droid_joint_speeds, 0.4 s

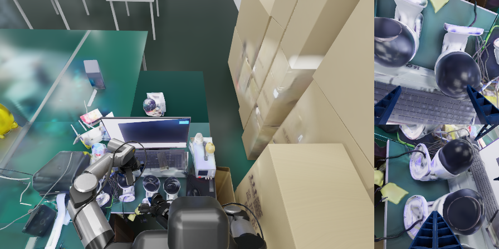R joints -46 -15 77 -97 7 55 -81, 343 186 133, 56 57 -60, 78 -13 61, 0. L joints -84 59 -86 -66 -79 -72 48, 473 293 194, -1 -1 -100, -30 96 0, 97. Camera -54 15 1294, 63 -4 -77, -3 -100 3

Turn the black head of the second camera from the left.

[0.00, 0.00, 0.00, 0.00, 0.00, 0.00, 0.00, 1.00, 0.08, 0.09, 0.02, 0.22, 0.05, -0.01, -0.37, 0.04]
